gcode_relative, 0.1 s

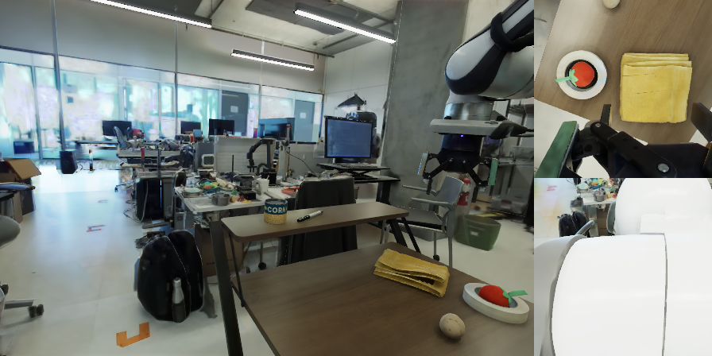R 642 -113 237, -1 5 -100, 88 47 2, 85. Camera 277 547 371, 89 -42 -17, -42 -91 5

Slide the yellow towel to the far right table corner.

G91 G1 X-0.2 Y-0.4 Z-0.2 A0.0 B0.0 C0.0 S85.3
